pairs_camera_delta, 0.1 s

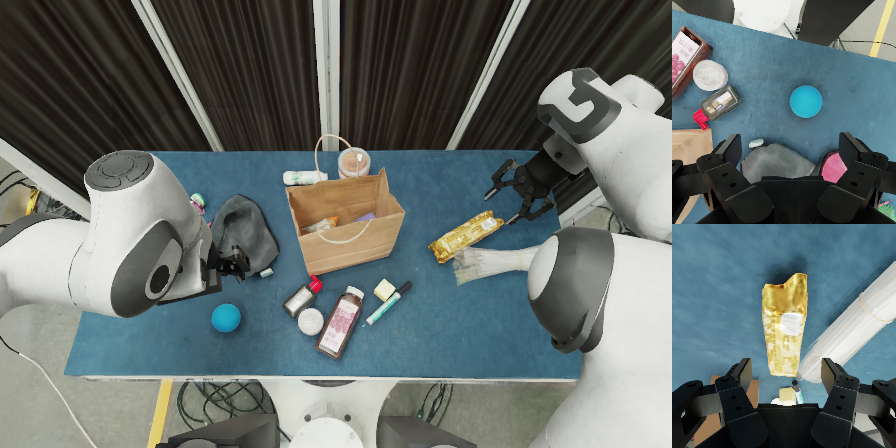R 373 -36 846, -48 60 64, 52 78 -35, 62. L -220 108 680, 3 51 86, -97 22 -9, 85. Camera 885, -2 -39 -92

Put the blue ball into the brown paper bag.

R: position x=+0 y=+0 z=+0 grip=-1 | L: position x=-22 y=+34 z=+33 rotation rx=+0.9 ry=+0.8 rz=-0.2 grip=+1
